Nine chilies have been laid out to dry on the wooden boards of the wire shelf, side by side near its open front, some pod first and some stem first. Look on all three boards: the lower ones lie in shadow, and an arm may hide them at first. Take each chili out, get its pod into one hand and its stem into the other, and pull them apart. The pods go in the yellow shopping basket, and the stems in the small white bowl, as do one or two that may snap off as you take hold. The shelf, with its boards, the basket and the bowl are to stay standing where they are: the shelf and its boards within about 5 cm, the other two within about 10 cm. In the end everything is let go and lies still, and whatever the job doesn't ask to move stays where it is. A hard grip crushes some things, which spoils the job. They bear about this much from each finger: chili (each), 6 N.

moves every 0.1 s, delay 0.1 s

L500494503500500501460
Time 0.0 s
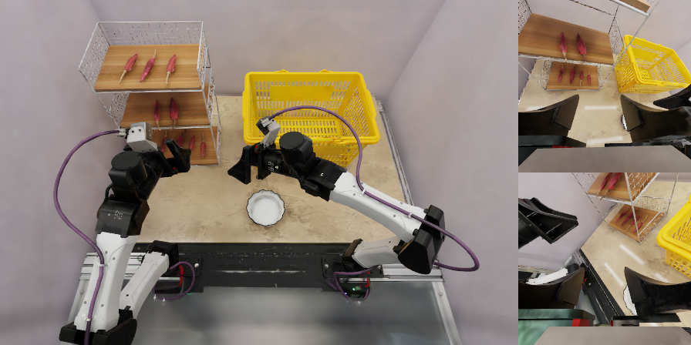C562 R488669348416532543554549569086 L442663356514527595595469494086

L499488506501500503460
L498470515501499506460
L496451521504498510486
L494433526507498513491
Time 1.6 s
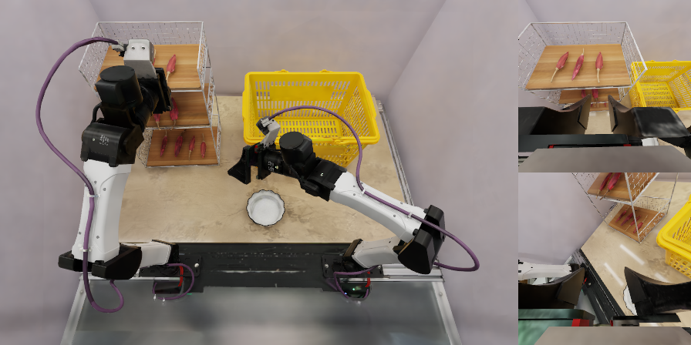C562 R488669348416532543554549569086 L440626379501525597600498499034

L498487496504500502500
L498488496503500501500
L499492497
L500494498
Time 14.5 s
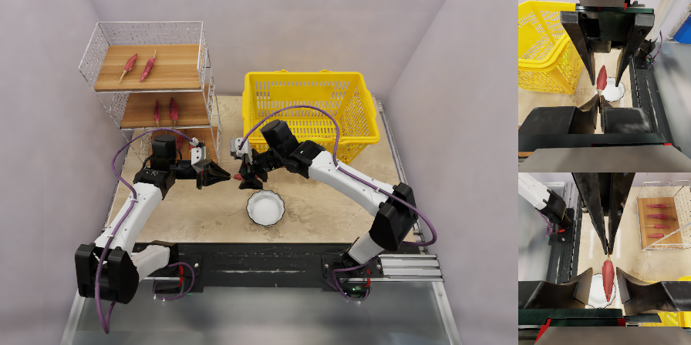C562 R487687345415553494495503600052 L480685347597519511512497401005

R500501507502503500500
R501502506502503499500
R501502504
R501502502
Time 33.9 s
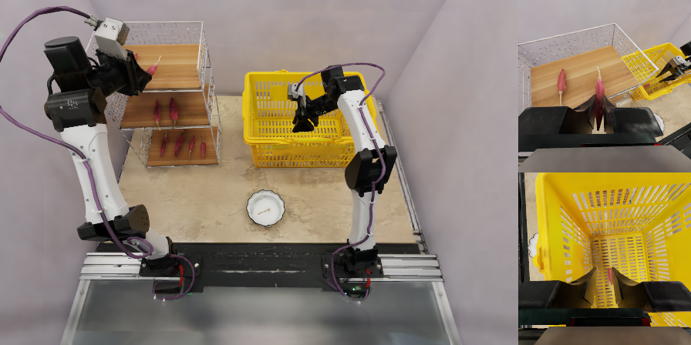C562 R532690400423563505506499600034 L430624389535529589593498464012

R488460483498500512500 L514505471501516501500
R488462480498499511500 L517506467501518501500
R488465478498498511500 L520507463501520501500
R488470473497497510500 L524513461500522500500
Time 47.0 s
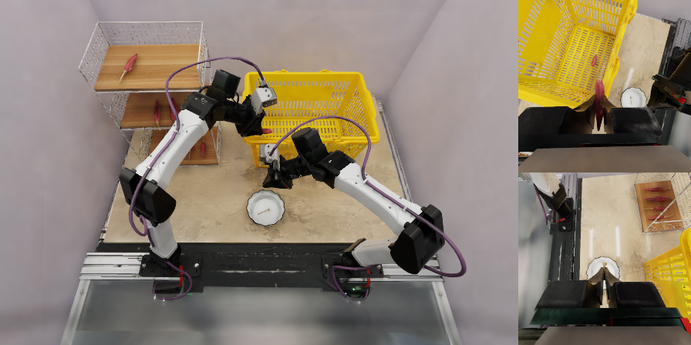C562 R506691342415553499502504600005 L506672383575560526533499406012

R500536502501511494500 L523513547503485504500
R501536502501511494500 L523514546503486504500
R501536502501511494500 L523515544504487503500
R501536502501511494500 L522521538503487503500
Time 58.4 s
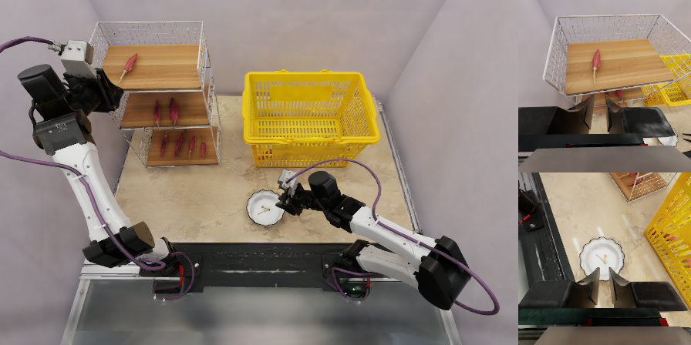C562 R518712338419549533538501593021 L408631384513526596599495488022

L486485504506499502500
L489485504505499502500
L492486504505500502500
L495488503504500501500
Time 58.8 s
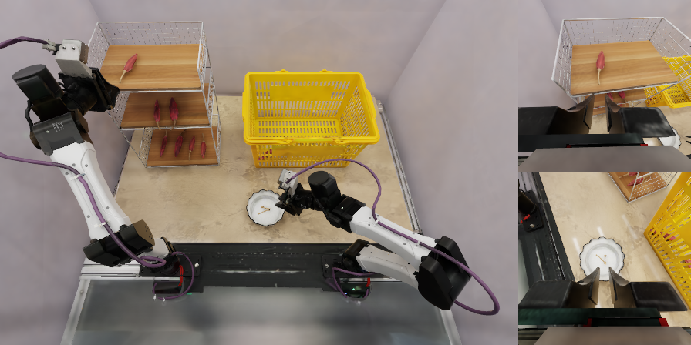C562 R518712338419549533538501593021 L406630384512525596599496489022

L495487502504500502500
L495487502504500502500
L495488502504500502500
L496489501504500501500
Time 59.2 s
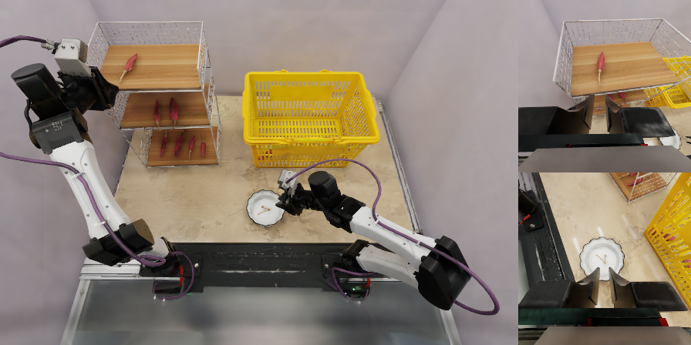C562 R518712338419549533538501593021 L405629385512524596599496489022

L498493501
L499496501
L500498500
hold
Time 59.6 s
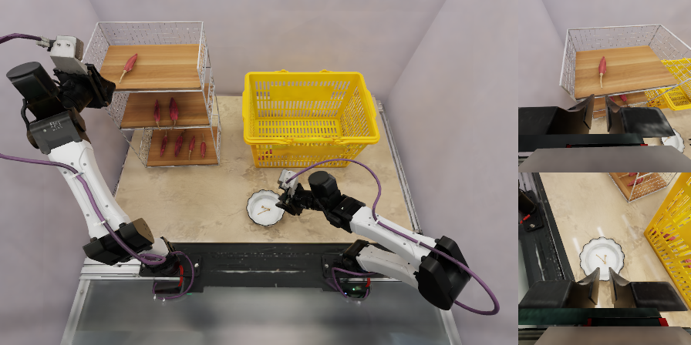C562 R518712338419549533538501593021 L404627385512521597599497488022

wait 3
L502504514
L504506525499500500500
L504506526
L504507528
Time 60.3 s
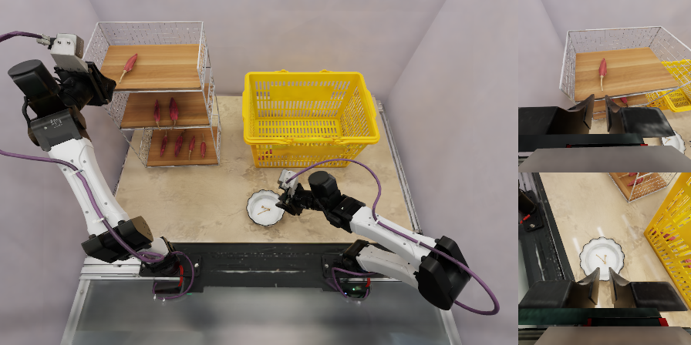C562 R518712338419549533538501593021 L405628388513521597599497487022

L502504523
L503499521501498502500
L504498520501498502500
L502498515
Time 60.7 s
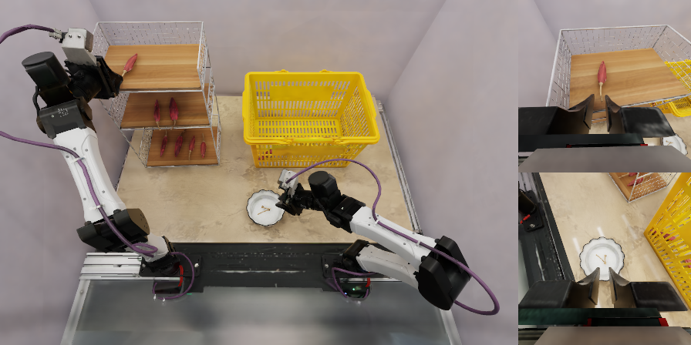C562 R518712338419549533538501593021 L405630395514522596599496487022

L501501512
L501503509
L502504509
L503505508
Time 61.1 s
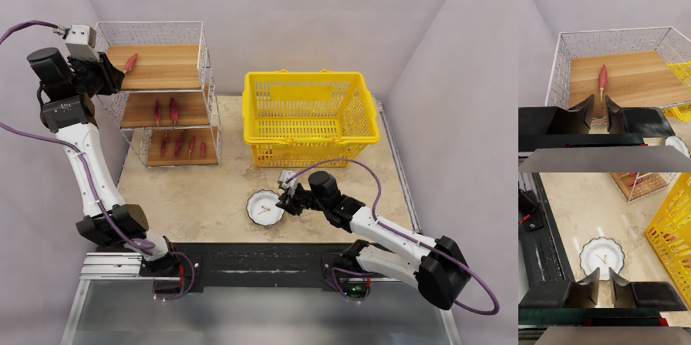C562 R518712338419549533538501593021 L406630399513522597599497488022

L502510507
L501515506
L501517505
L502514503
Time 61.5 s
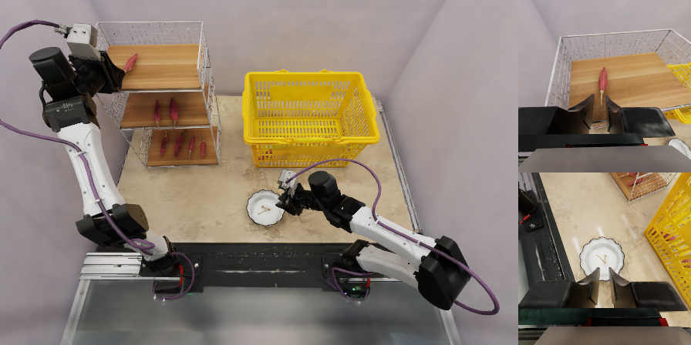C562 R518712338419549533538501593021 L406631400513521597599498488022

L503507501
L503505500
L504505499
L504506499
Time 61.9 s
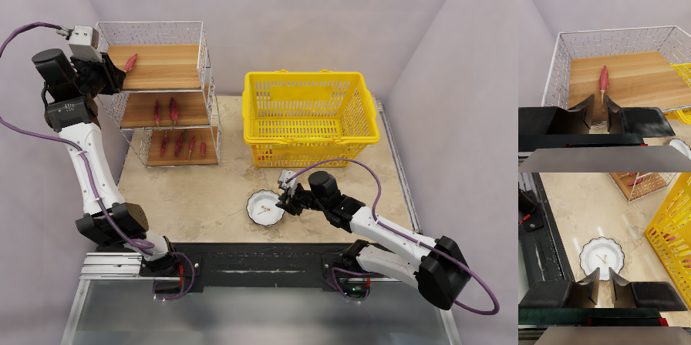C562 R518712338419549533538501593021 L405632401512521597599498488022

L503505499
L502500498
L501499497
L501499498
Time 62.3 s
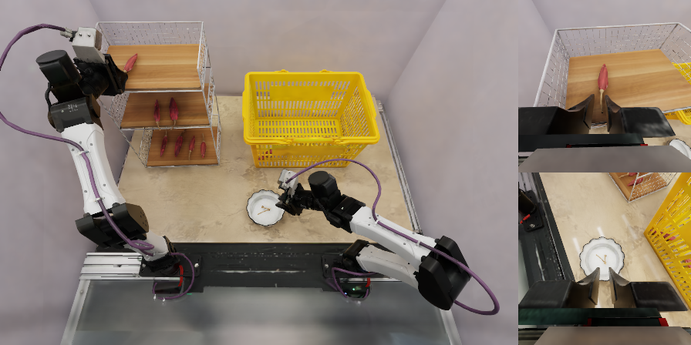C562 R518712338419549533538501593021 L406633401512522597599498489022

L501500498
hold
L501502499
L500502500
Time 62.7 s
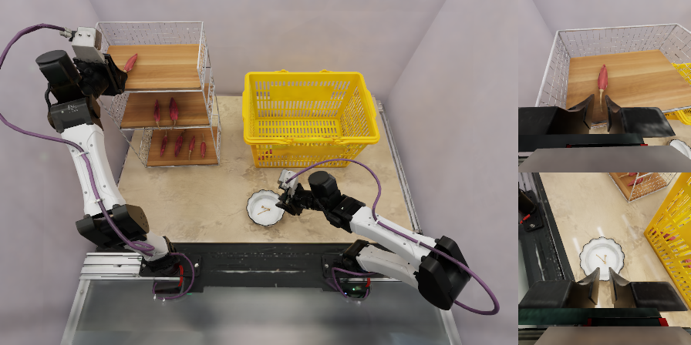C562 R518712338419549533538501593021 L406633401511522597599498489022

L500502500
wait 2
L500501500499500500484
L500501500499500500484
L500501500499500500490
hold
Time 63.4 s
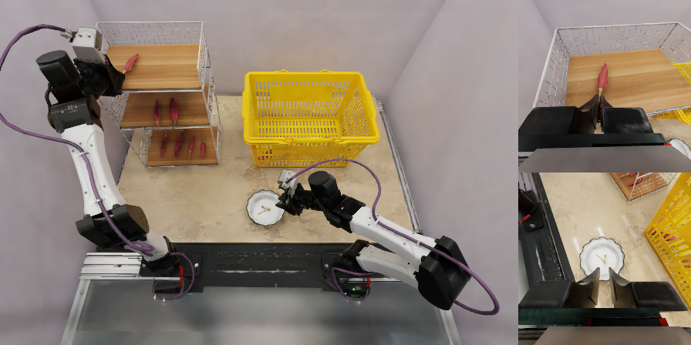C562 R518712338419549533538501593021 L406634400511523597599498489005

hold
hold
hold
hold
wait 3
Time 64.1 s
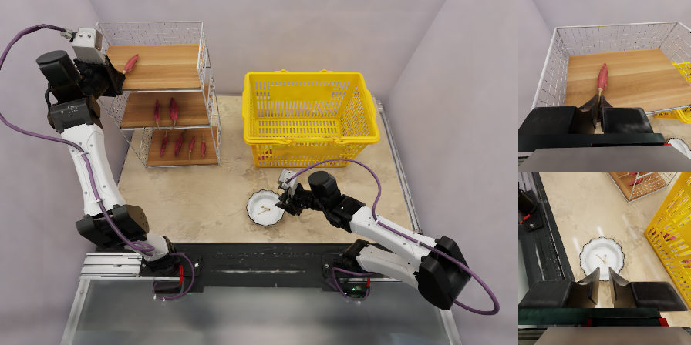C562 R518712338419549533538501593021 L406634400511523597599497489005

L499499502
L499499502
L499499502
L499500502
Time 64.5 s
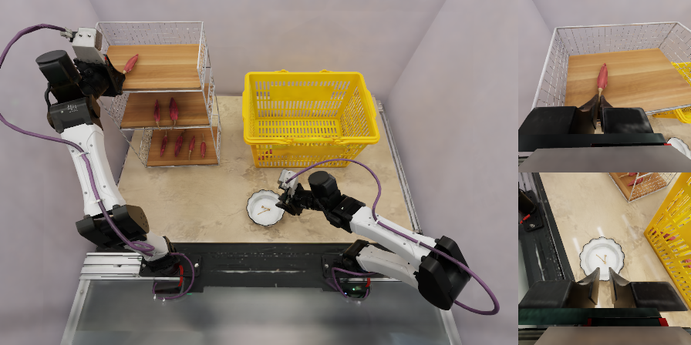C562 R518712338419549533538501593021 L406633400512523597599497489005

hold
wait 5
R500498501 L499498501
R499496502500499500500 L499496500
R498491504500496500500 L499492498
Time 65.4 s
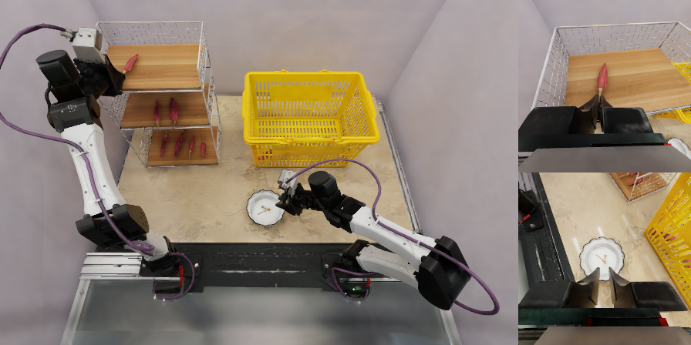C562 R518712338419549533538501593021 L406634400511523597599497489005

R497485506500494499500 L500487495
R495479507500492499500 L501484489501501500500
R495478505500490499500 L502483484
R495480503500489498500 L512488477500507499500
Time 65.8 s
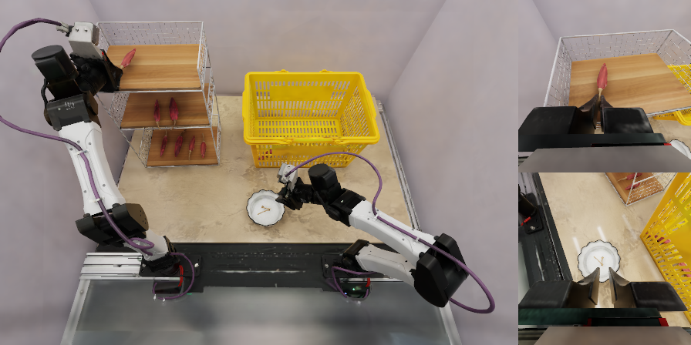C562 R517707341419550531536500593021 L406629400511521597599499489005

R496483501499488497500 L521491471501512499500
R496483500498488497530 L529496464502517498500
R497482500498488498530 L536496457504520499500
R498483500498488498522 L541497453504523499500
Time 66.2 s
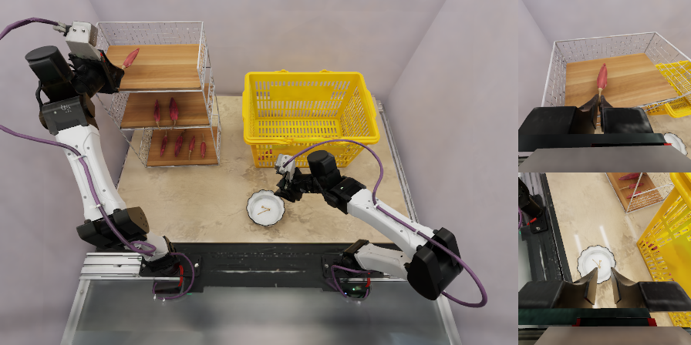C562 R516701345418551525529499596040 L411627395520519596598497481005

R498483499498487498500 L542497455506524500500
R497483499498487498500 L540500458505524500500
R497483499498487499500 L539506460504524500500
R497483498498488499500 L539508461504524499500
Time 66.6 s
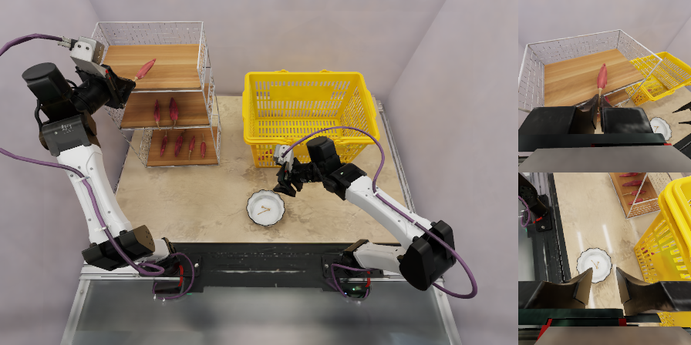C562 R515695348417553519521499598051 L422625383538514591592497462005

R498483498498488499500 L539511461504524499500
R498482498498488499500 L539516463503524499500
R498482498497487500500 L539518465502523500500
R498482497497487500500 L539524470501523501500
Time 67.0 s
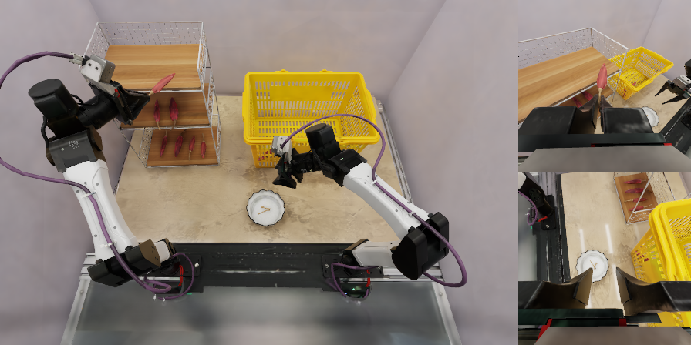C562 R514688351416554512513498599051 L433628373556510582583498444005

R497483496497487500500 L540530474500522501500
R497483495497488500500 L540535478499522501500
R496483495496488501500 L538537480498521501500
R496484495496489501500 L536537482499520501500
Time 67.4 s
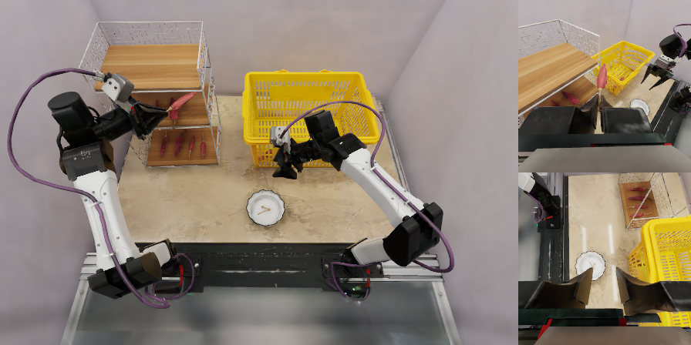C562 R513682354416554505505497600051 L444635367571511570571498429005

R495485495496489501500 L536538483499519502500
R494487493496490501500 L535539483499519502500
R493488492496491501500 L535537483499519502500
R491491491496492502500 L534537483500518502500
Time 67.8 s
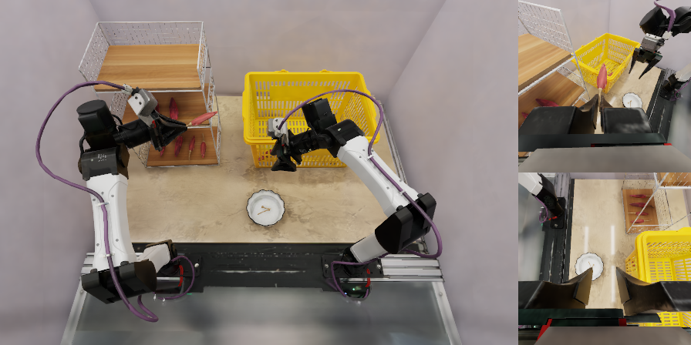C562 R511678357416554500498498600051 L454646364582513556557498418005

R490492490496493502500 L534538482499518501500
R487495488496494502500 L533538482500518501500
R485495488496494502500 L532536482500518501500
R483496487496495502500 L530535482501518501500
